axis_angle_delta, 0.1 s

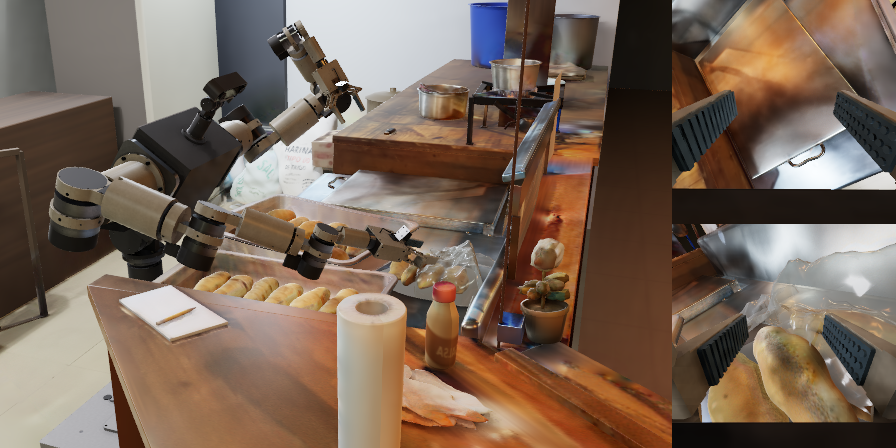R 717 -30 79, 57 74 -36, 69 -67 -27, 61. L 357 462 295, 54 3 -84, -50 -79 -35, 76. Camera 1081 -1675 763, -32 88 -34, 94 34 0

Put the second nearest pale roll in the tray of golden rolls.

right position: -0.1 0.0 -0.7; rotation: 0.22 0.07 -0.97 0.1; gripper: 6.0
